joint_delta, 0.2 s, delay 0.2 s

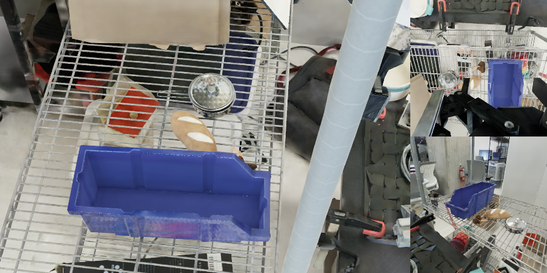R joints 3 -34 16 -148 -1 120 11, 378 99 388, 12 -12 -98, -8 99 -13, 88. Camera 478 701 1130, 11 -54 -84, -98 -20 0

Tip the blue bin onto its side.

R473786538702457546550478
